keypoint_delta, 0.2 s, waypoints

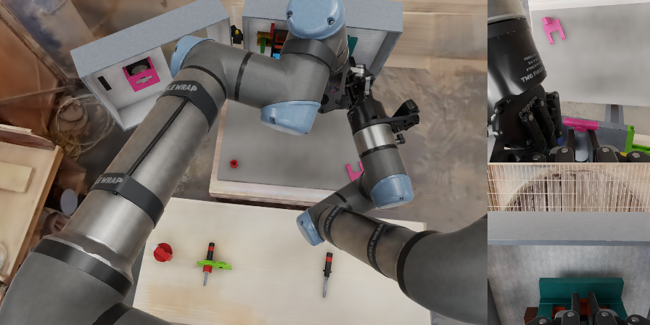R 216 649 475, -17 -1 99, 1 100 2, 11. L 172 642 414, 29 93 23, -95 26 15, 15. Camera 1769, -3 94 35, 100 3 0

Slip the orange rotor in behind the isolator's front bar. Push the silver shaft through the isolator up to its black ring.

R500500500500511500500489500 L500500504515496498485504502
